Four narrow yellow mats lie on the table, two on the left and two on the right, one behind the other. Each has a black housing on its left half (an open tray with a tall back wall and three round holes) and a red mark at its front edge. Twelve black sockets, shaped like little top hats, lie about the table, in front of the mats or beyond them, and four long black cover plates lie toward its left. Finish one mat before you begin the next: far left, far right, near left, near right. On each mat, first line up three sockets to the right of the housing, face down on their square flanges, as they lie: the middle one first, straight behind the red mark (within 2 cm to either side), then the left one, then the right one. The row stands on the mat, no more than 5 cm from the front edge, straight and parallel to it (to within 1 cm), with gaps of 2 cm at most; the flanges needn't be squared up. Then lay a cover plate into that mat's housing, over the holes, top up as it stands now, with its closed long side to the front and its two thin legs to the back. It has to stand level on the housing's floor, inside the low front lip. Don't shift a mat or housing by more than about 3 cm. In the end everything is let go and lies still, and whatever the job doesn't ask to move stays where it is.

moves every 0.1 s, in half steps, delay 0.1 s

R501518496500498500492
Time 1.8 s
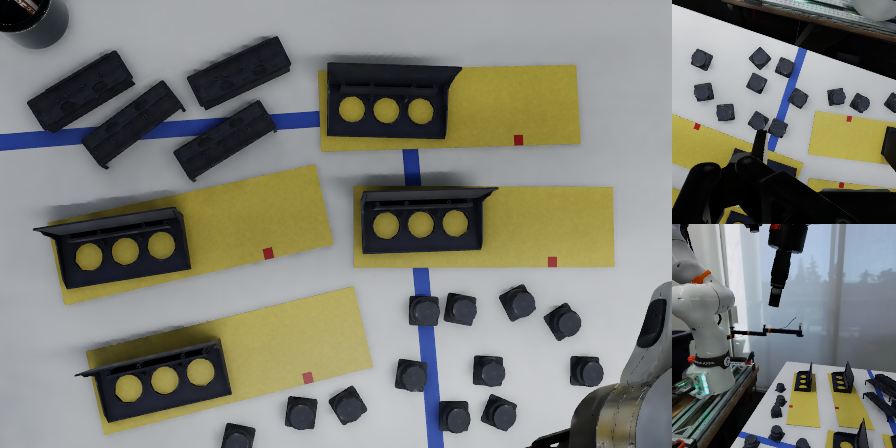C585 R548637215501597477407492464087e532558114

R502536492499498502492
R504578485502484507494
R507614477507472512500
R511646468511452522500
R509662459513440527500
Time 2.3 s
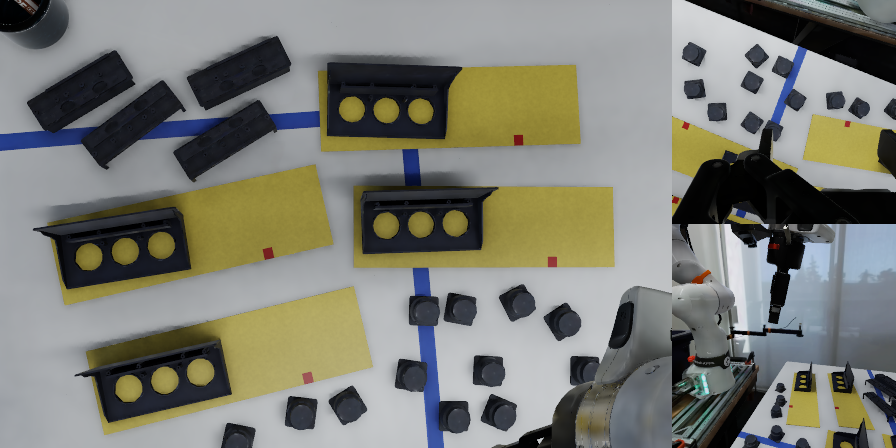C585 R549651213498597477412488455079e533558113

R507668454517430530500
R502668455520426531500
R497668458522426531500
R497666460522424531500
R496668462520424531500
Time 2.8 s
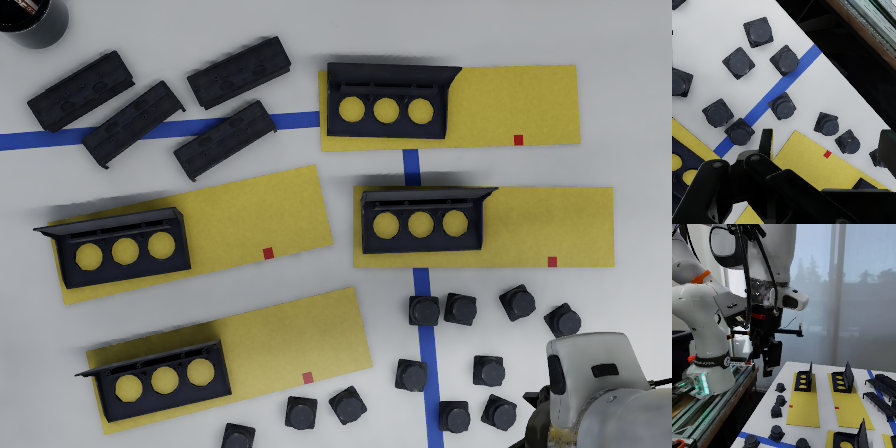C585 R551683205487598484442480421079e539558116

R500670465519424530500
R505672466517426528500
R514674465516426525500
R521660469517442515500
R533650470518452501500e330524847
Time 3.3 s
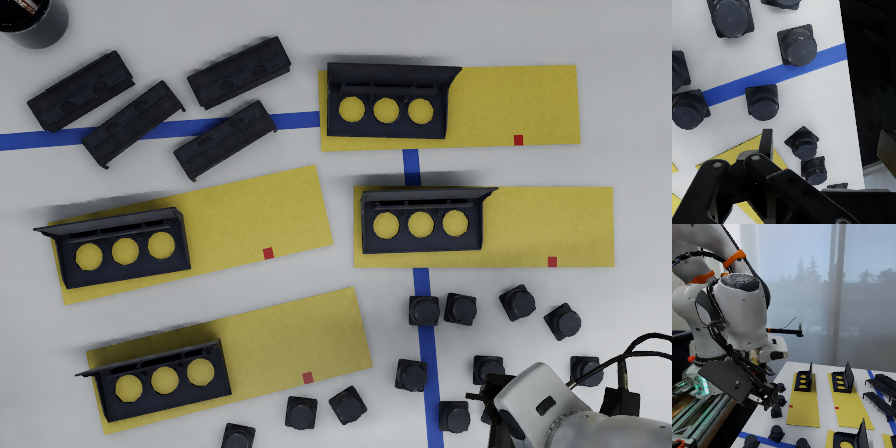C585 R546712198469594489484484403079e544557136

R548630478518466488500e330540809
R559620481518472480500e394548753
R555600482516478480500e423550699
R541584478511482484500e457548652
R525566476507488491500e486540610
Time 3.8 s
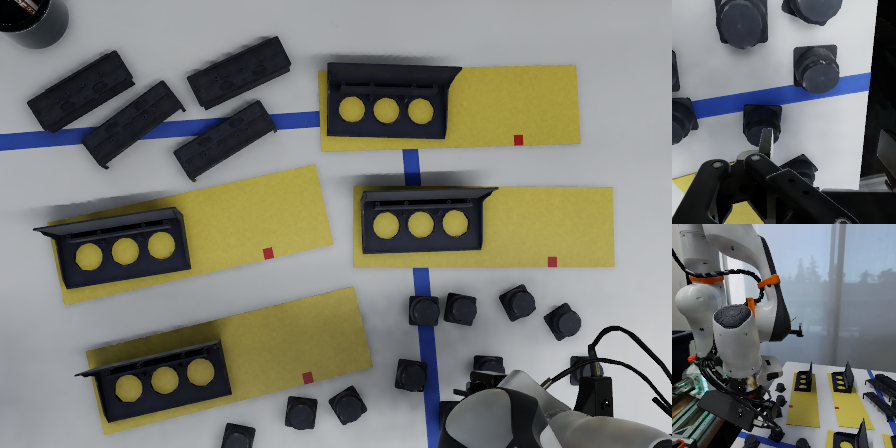C585 R550724198474596493494491401079e533557165

R516546480503492497500e500530573
R512526493502494499500
R512510508
R511502513
R509498513
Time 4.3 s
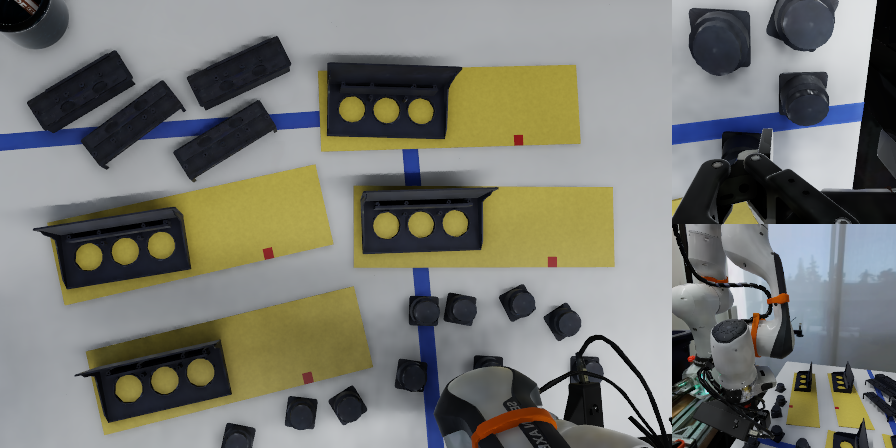C585 R551730194475597491498491400079e531561176

R509498511
R506498508
R505498505
hold
hold
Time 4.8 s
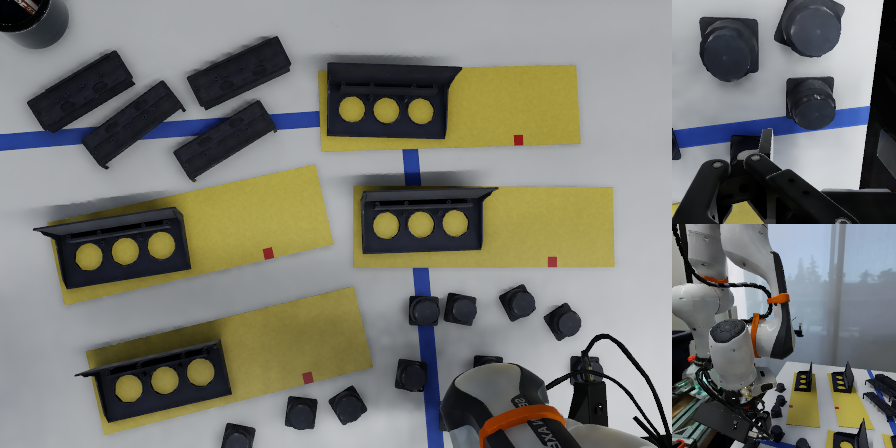C585 R552730195476597493496492400079e532562176

hold
hold
R501516502504496499500
R505532505507496498500
R505544504509498496500e642532498
R506556500511498497500e674548495
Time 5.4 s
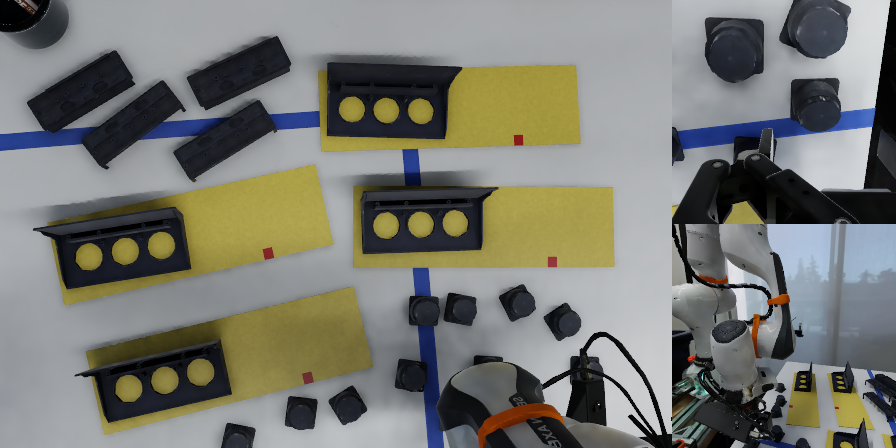C585 R552732196477597495496494400079e538563176

R501556496511496497500e677554492
R495554496511496499500e672558486
R487544503510496501500e646552483
R481534507510498503500e615542483
R479524507505502505500
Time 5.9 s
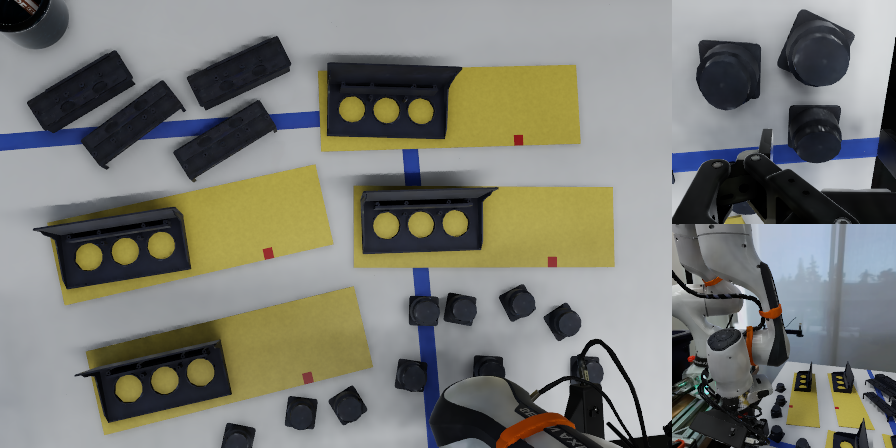C585 R555738195481598499500499400079e555567176

R481516503501506504500
R482510503499506504460
R486506504498506501460
R489506503497506503460
R492506500498508501460
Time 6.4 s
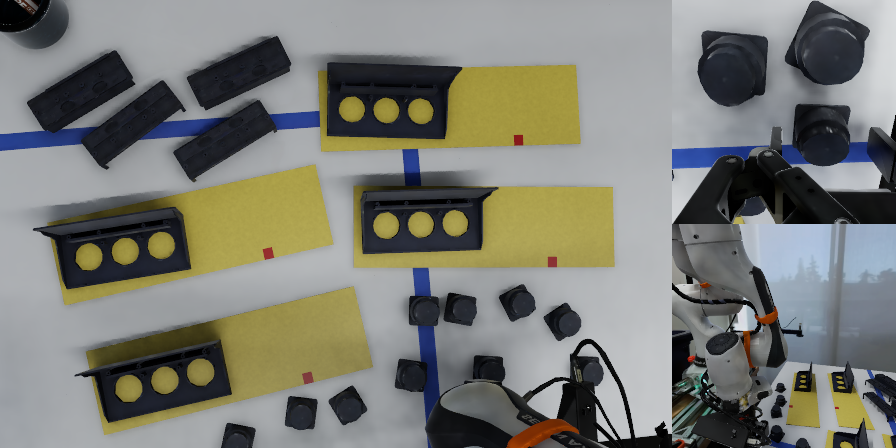C585 R554739195480598501501501400062e562570174

R494504500498510501460
R496504499498510501460
R498502499498508501460
R498502499498506501460
R498502499498506501460
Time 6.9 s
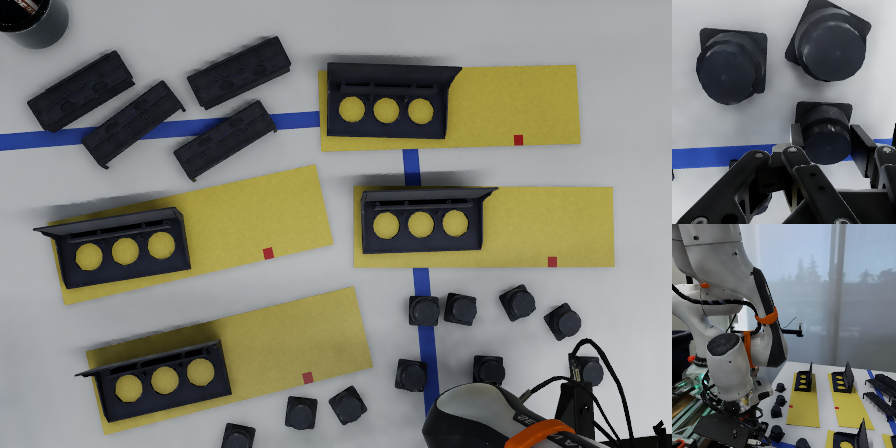C585 R553740196479598501499500400040e562570174

hold
hold
hold
hold
R497482497493502504490
R497462497488502507490
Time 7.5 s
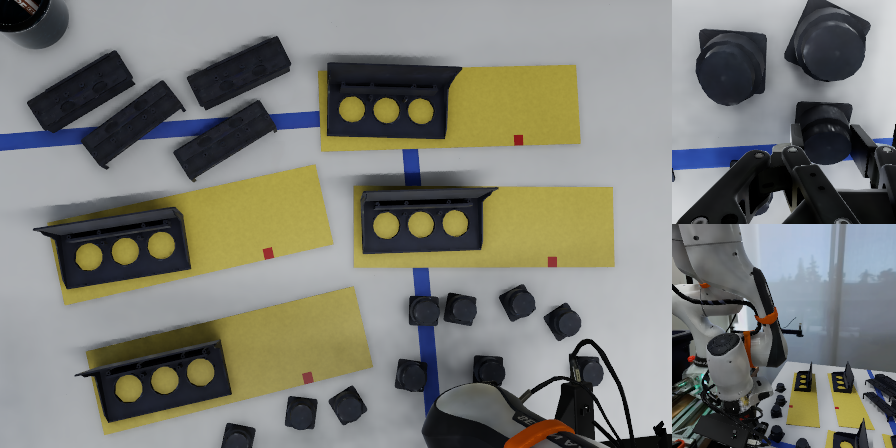C585 R553740196479598500498500400040e559569174

R491420502481500509490e363422449
R485378508478498511490e338404403
R471372529484496504490
R457380542492496498490
R425418566504494493490
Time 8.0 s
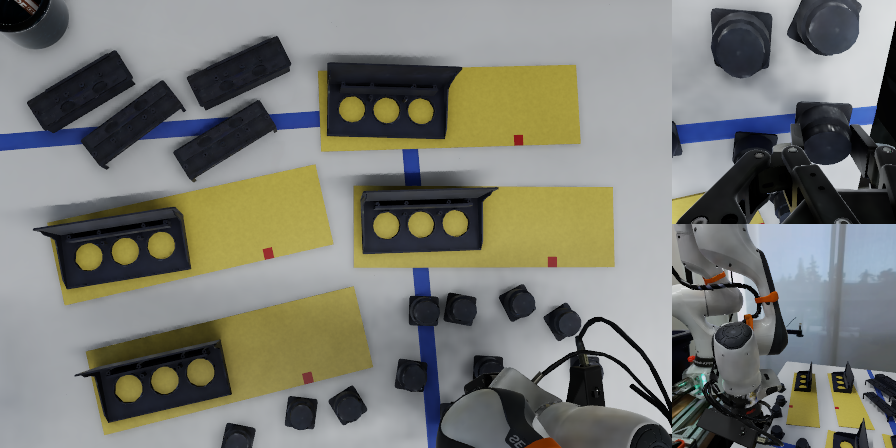C585 R551729198473596490501490401040e545561170

R399456580511494491490
R375482596513492491490
R366496608514492494490
R364502620513492497490
R364508630510494501490
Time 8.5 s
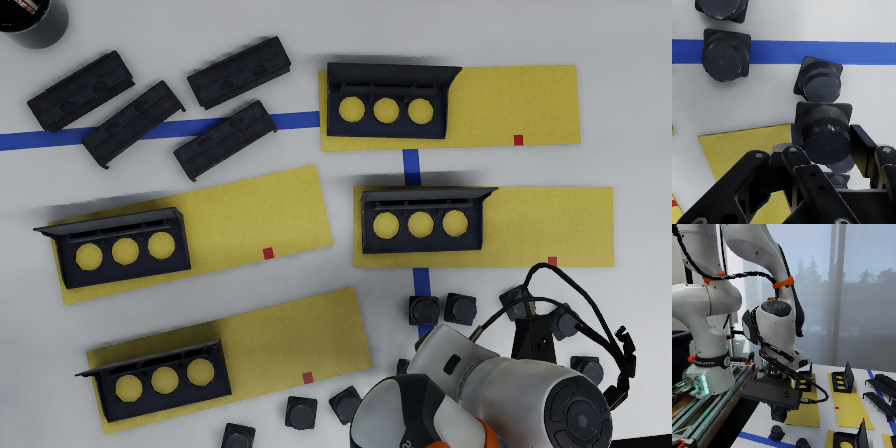C585 R530721217480598495510497401040e532558168

R366512635506494502490
R366518637503492503490
R366524637499492502490
R368530637499492502490
R373542633497494503490
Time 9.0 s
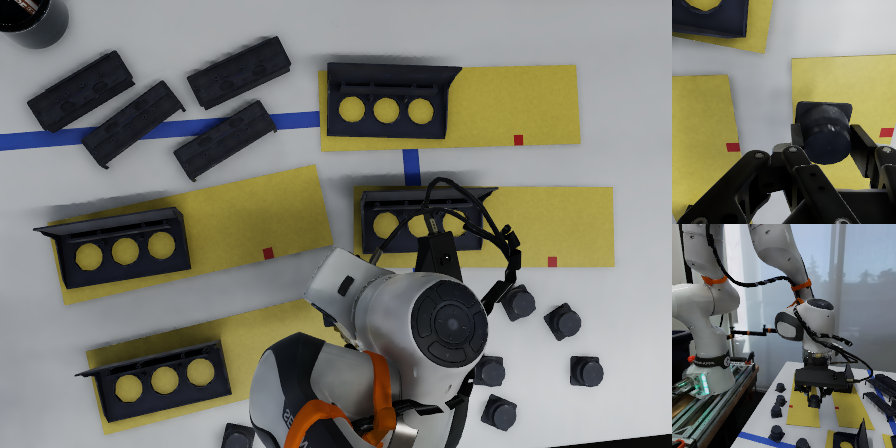C585 R505723241481598498518501402040e528564181

R377552627495494503490
R397562608493496502490
R416568591494500500490
R445566561
R466558540
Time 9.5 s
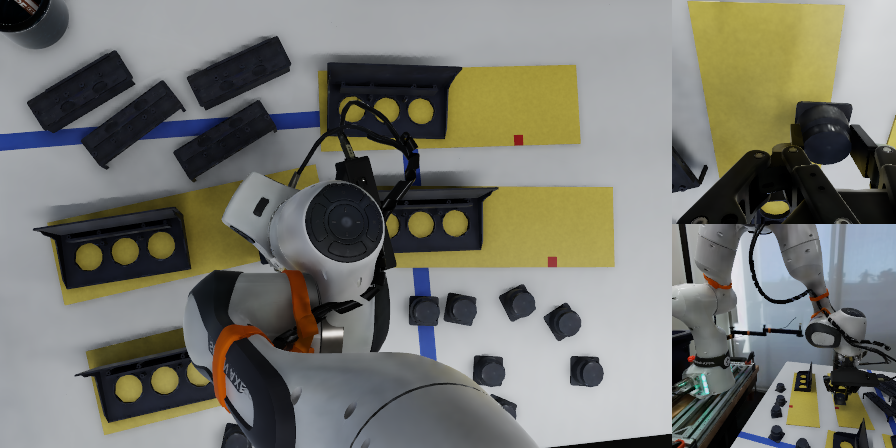C585 R488730258479598497522502402040e524574195

R481544524
R489530516
R492516512
R493506509
R493500509
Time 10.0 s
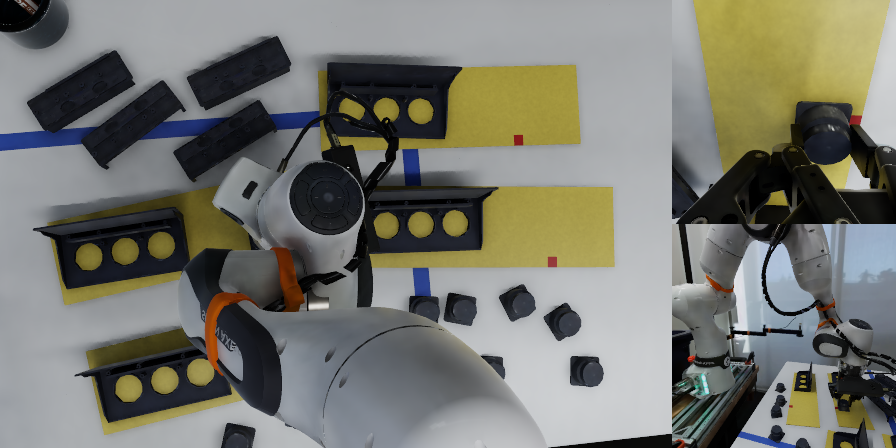C585 R485738262479598495521500402040e522581202

R494496507
R495496505
R495496505
R495498503
R498498501
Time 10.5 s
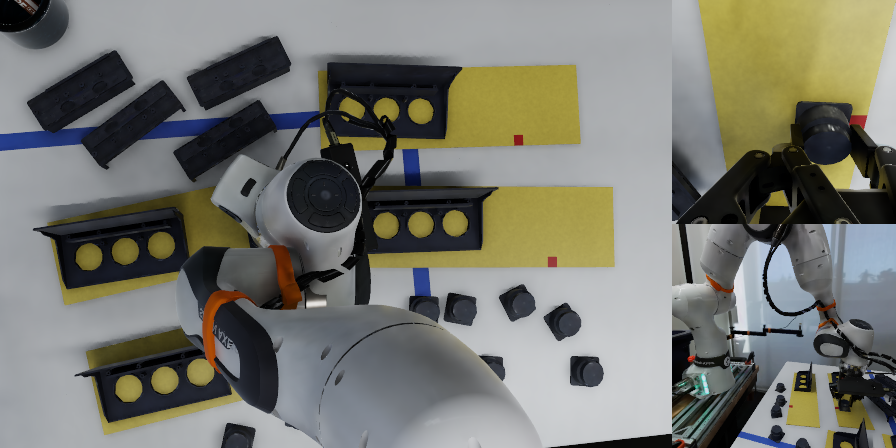C585 R484738263480598495521500402040e522582203

hold
hold
hold
hold
hold
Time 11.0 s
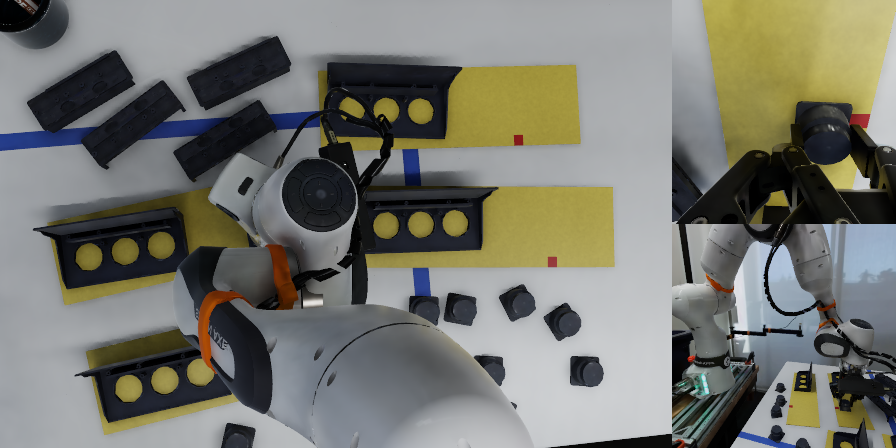C585 R484738263480598496520500402040e521582203

hold
hold
hold
R502500499
R502502499
R502502499500498500529
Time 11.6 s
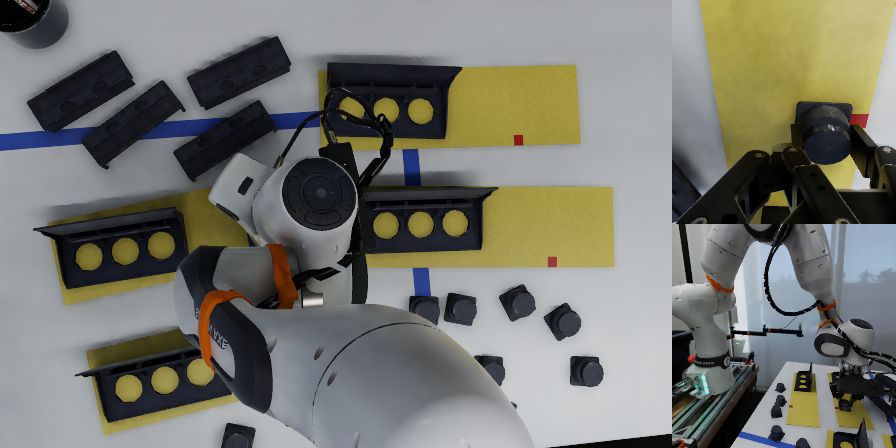C585 R484738263480598495520499402040e521582203

R502502499500498500529
R504502499500498500529
R504502501500500500523
R504502501500500500513
hold
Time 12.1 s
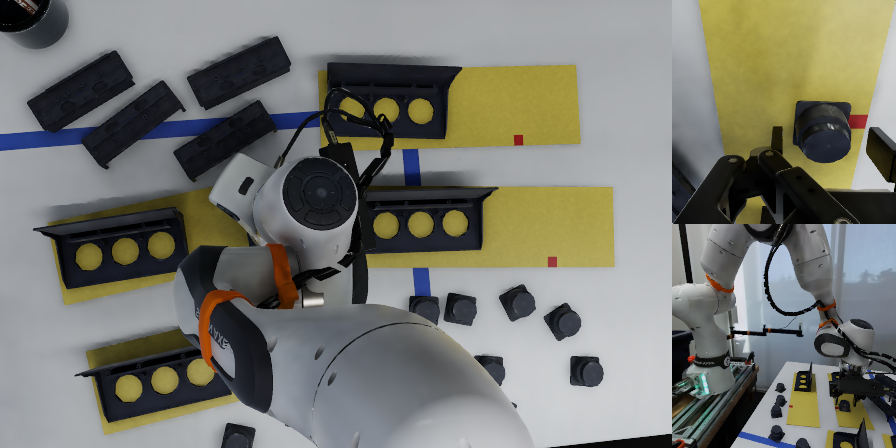C585 R485738263480598495520499402070e521582202

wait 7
R501480498
R499458496
R505420476501504498510
R509384455499508496510
R517392403497518489509
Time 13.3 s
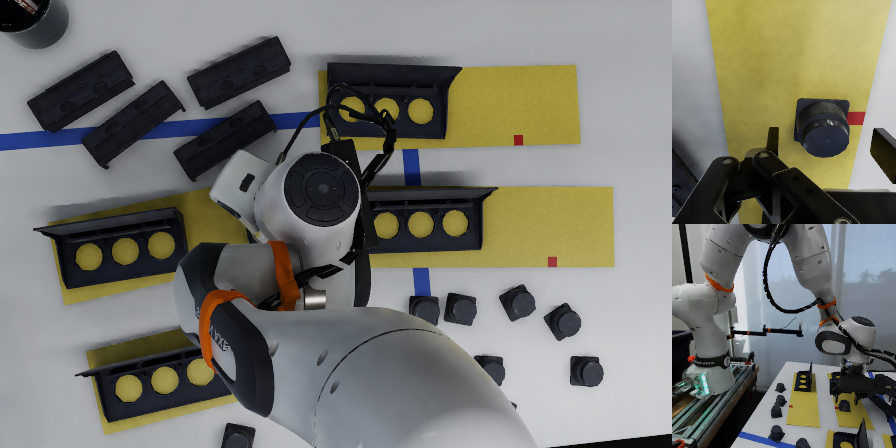C585 R485733263481598495520499402079e521578198

R524410357496526484500
R523448315497532481500
R519478291498536479500
R507496290502538478500
R496502291505538476500
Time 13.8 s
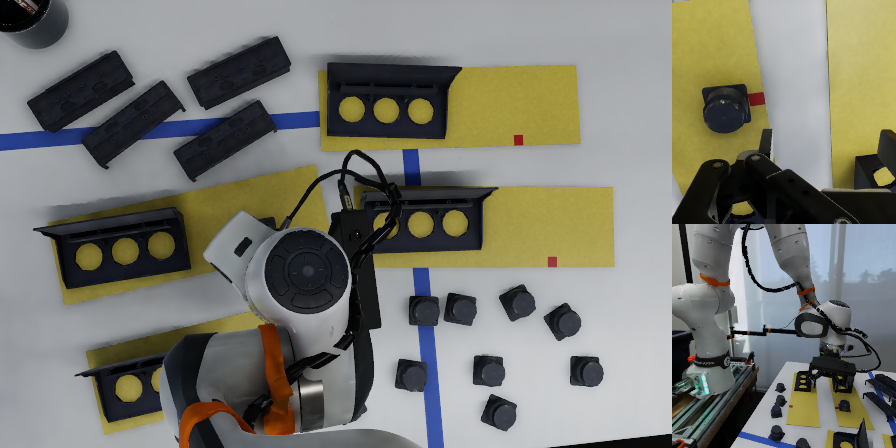C585 R488726235490599491503492400079e516566183

R475504300507536477500
R461502308508536477500
R448502330509532482500
R443502349510528486500
R450502388508520494500
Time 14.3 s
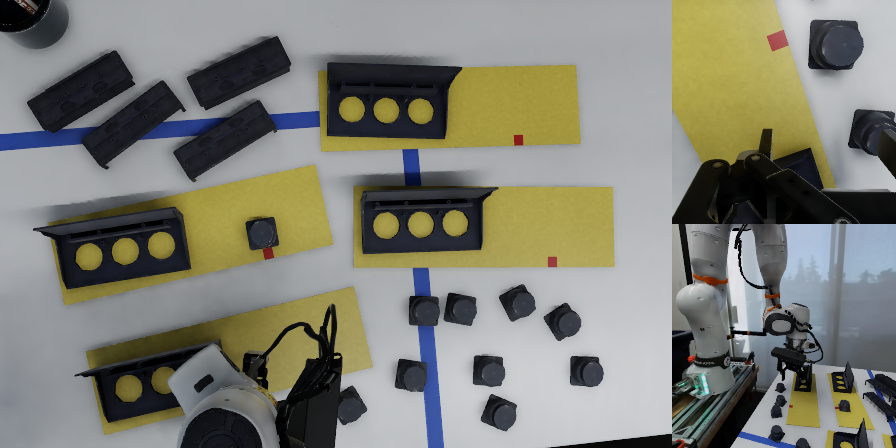C585 R480730199504600492484493402079e506562172

R463504419509514498500
R481502457508510502500
R495500482506508502500
R501498496505508504500
R502498501505506504500
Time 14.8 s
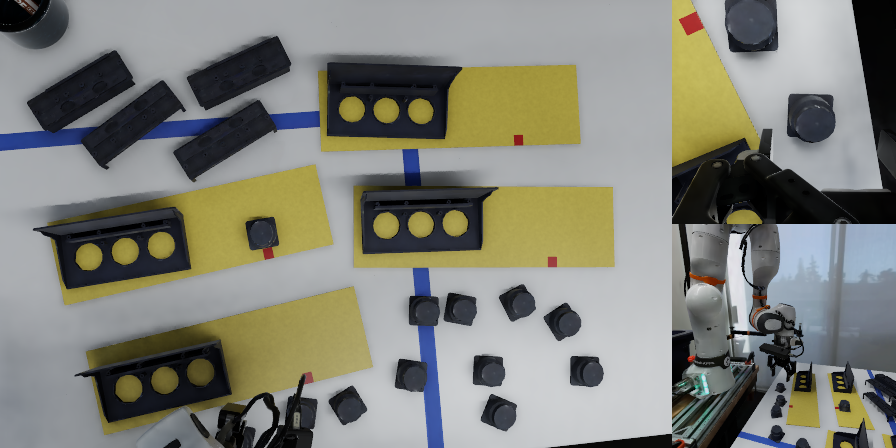C585 R475730189506600493480494402079e500561167

R500498500505506504500
R501498498503506503500
R501498498504504501500
R501498498
hold
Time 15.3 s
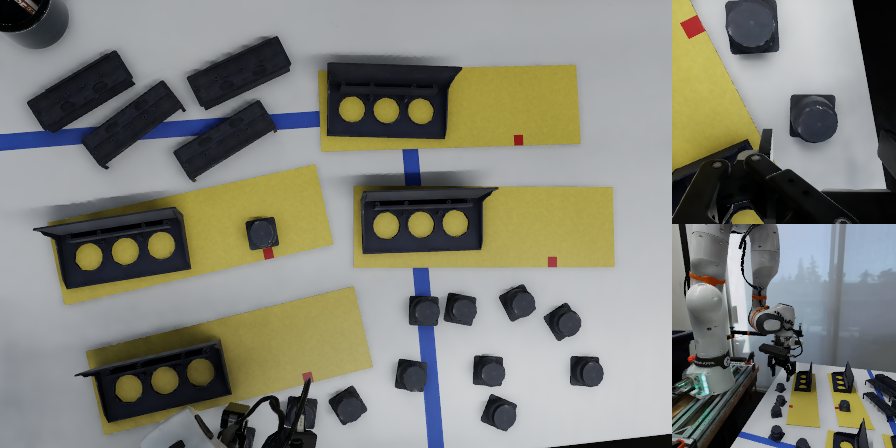C585 R475730189505600495478496402079e500561167

hold
hold
hold
hold
R499514504501502502500
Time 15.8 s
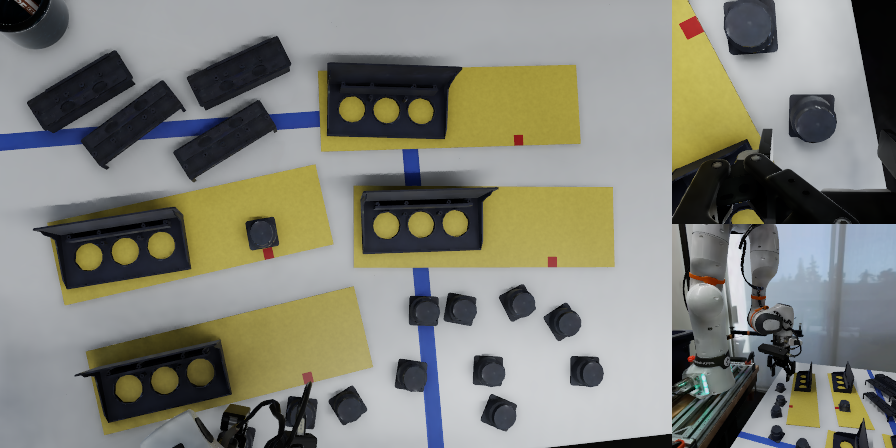C585 R475730189505600495478497403079e499562167

R496530505505502505500
R499546504504500507500
R501558498504500507500
R504556495
R506550493501498502500
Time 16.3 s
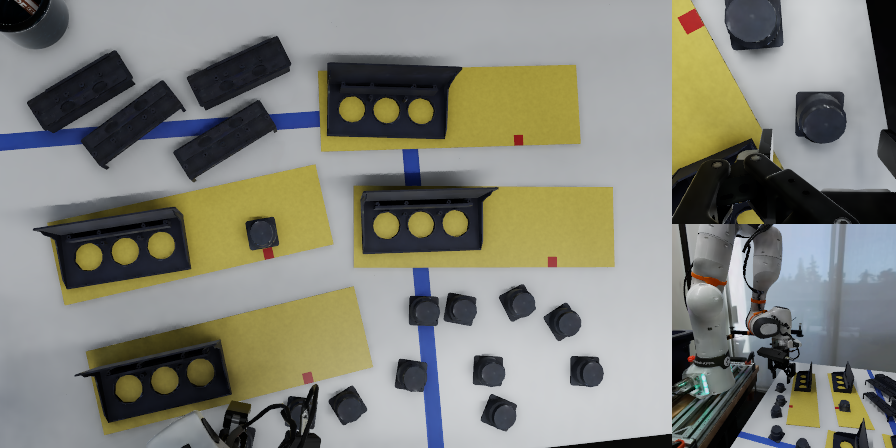C585 R475735190501600500477500403079e495565172

R501538496
R496526499
R493518502
R491514504
R491512504498496501460
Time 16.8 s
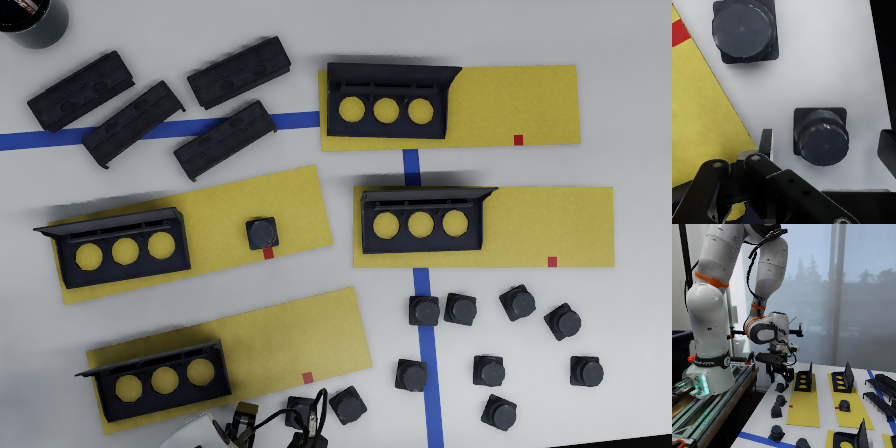C585 R476739189500600500476501403079e490570176

R491510502498496501460
R495510503498498501460
R499508504498498501460
R503504503500498500460
R501502502500498500460
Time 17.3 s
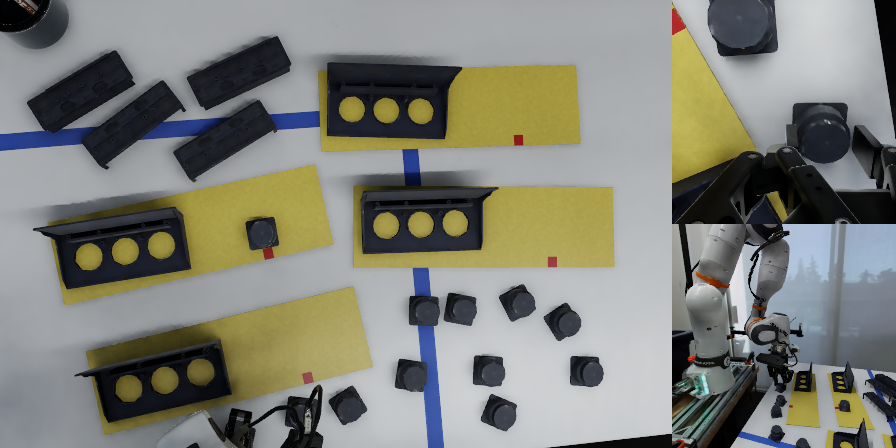C585 R475740189500600499477499403040e490571178

R502500501500500500460
R502500501500500500460
R502500501500500500460
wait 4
R503480503495500495490
R505460504490500491490
R519418522487496488490
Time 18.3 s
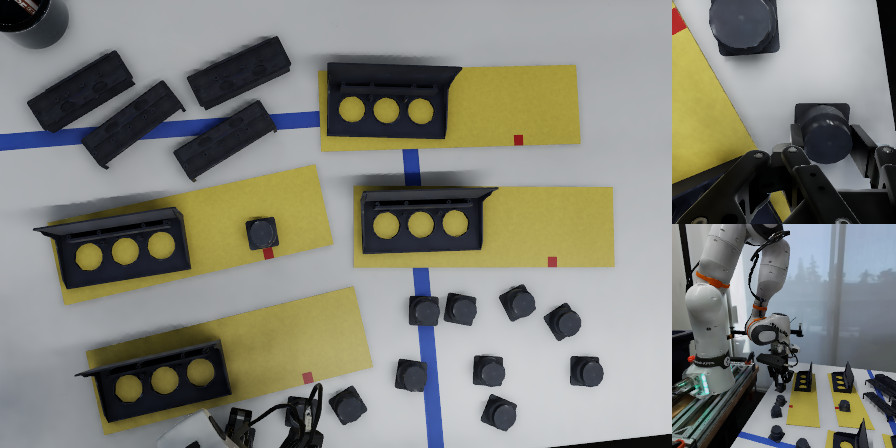C585 R475740189501600498477498403040e493569176

R532378542485492487490
R554362580493486496490
R575360609500482506490
R590384629507478510490
R594410637510476509490
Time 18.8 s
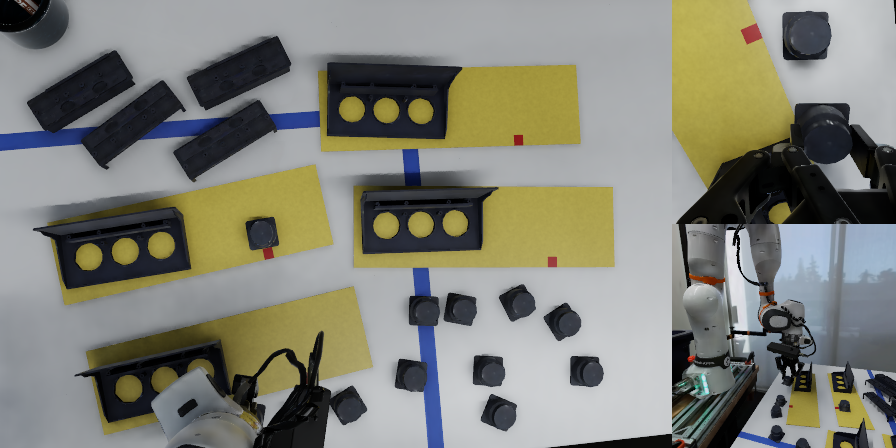C585 R483722206502600495485495401040e508559166

R573430639509474507490
R549442643508474502490
R507452637502474501490
R476460630499476498490
R432480622497476497490
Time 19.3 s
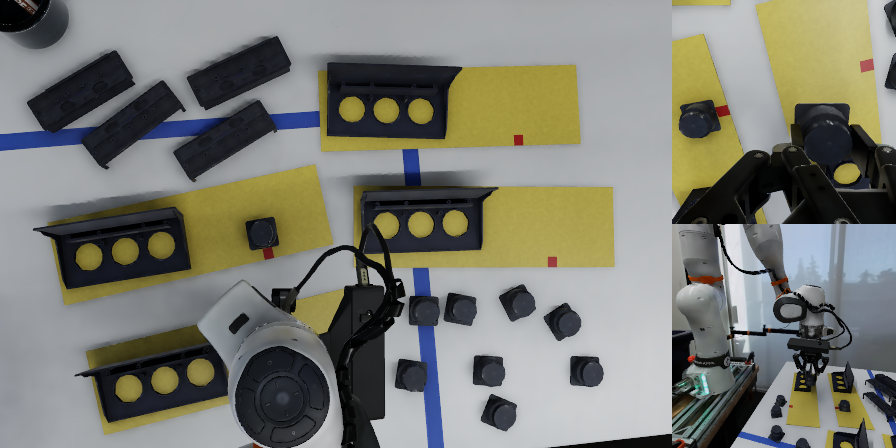C585 R491711233498600502500502400040e516557165

R400498617495476496490
R378532603495476496490
R368560594493476496490
R395598576493478496490
R428624565493482496490
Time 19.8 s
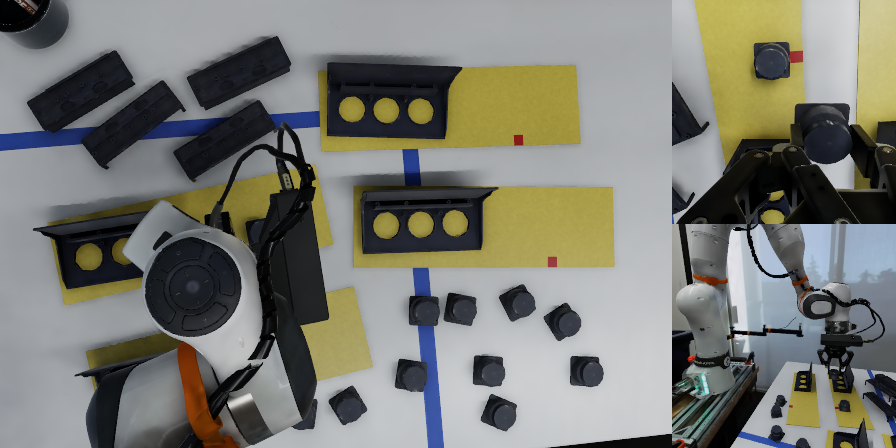C585 R472713252498600502516502401040e508565178

R471630550495488496490
R499624541497494497490
R512596530
R516570525
R509540519
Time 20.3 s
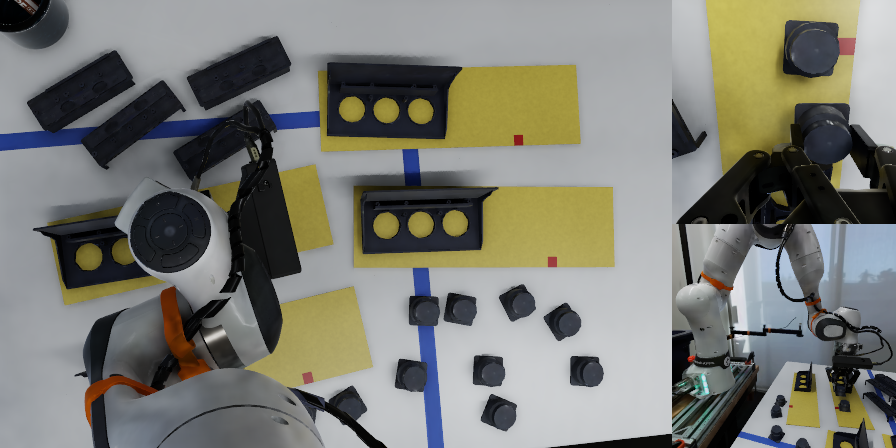C585 R471734258500600499520499402040e500577193

R504522514
R498506508
R495498505
R493494502
R493494502
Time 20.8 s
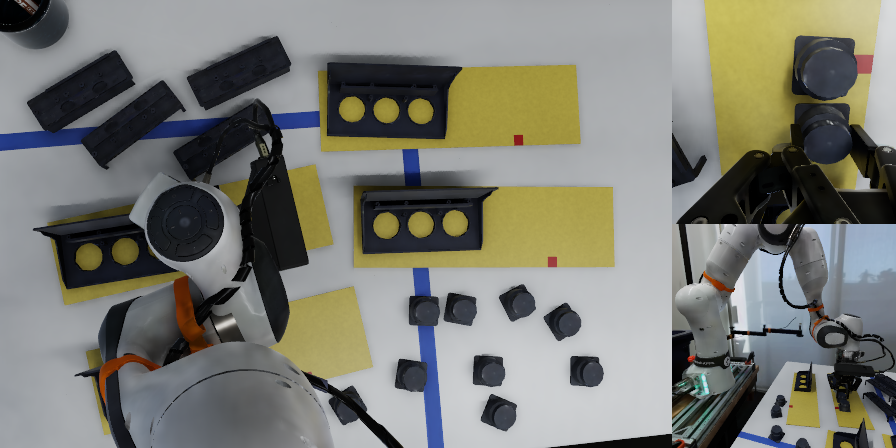C585 R472739260500600499520499402040e499582197

R494494500
R496494501
R496496499
R498496499
R499496498
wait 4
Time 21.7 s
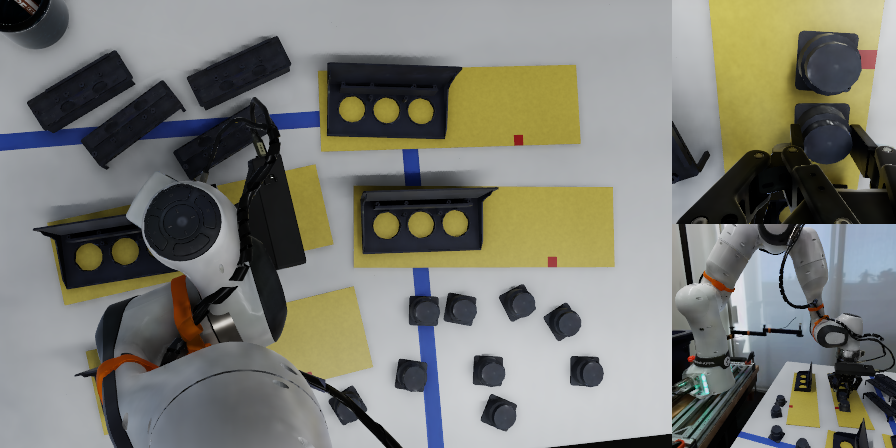C585 R471738260500600499521499402040e499581197

R502496499
R504496499
R504498499
R504498499
R505500497
R503500497
R501500496
R501500496
R501500496
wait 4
